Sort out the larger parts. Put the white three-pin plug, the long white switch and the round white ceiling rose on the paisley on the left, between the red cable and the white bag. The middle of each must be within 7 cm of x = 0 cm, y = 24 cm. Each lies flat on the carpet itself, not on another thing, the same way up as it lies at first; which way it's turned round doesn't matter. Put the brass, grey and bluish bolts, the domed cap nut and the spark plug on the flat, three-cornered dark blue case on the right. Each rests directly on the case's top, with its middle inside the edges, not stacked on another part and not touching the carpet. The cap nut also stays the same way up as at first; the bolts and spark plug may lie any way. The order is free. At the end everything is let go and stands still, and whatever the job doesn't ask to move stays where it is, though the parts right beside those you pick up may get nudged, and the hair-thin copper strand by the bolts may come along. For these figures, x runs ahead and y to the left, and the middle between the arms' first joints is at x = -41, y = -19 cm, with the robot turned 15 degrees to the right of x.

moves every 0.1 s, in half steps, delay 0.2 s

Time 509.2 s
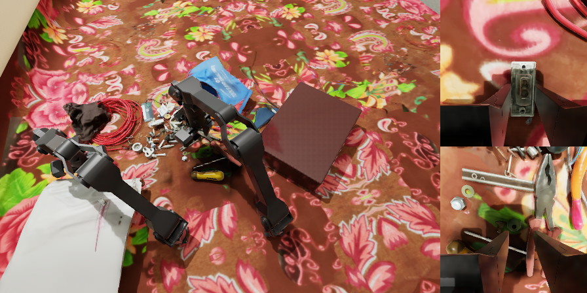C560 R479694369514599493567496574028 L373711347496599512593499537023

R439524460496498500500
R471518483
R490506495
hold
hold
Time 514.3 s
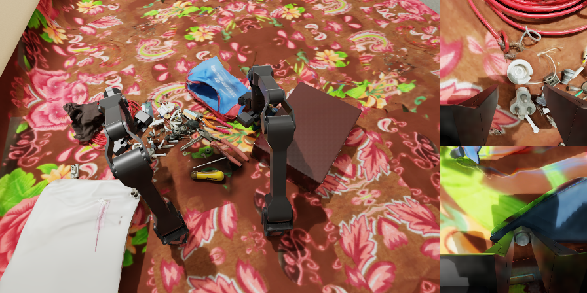C560 R538708397511599488575499567016 L418697367490599507554499584051

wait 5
R500498502500500500514 L493524505
R500498500500500500509 L489550511
R498470500500500500505 L491560509
R494442499 L493552505
R448432495505500507500 L496534504
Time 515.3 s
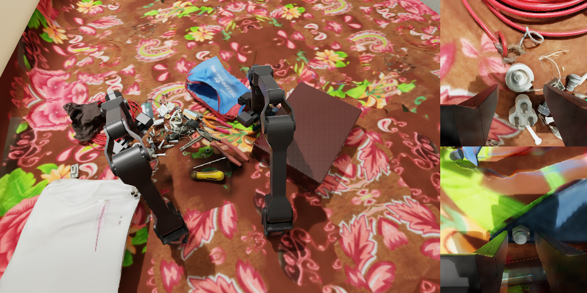C560 R538708397511599489575499567029 L417702368490599507555499584051

R405440489511498511500 L498522502
R381462487515498513500 L498512500
R381476485515500513500 L500506500
R407486490511500511500 L500502498500498498480
R431492490505500507500 L500500500500500498480
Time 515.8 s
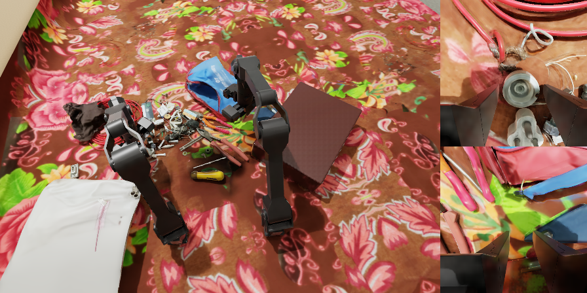C560 R522694396506600495574499568025 L416710369490599507555499584051

R468496495 L500502500500500500492
R490498499 L498500500500498500494
L500502500500500500494
L500502500500500500494
L500500500500500500504
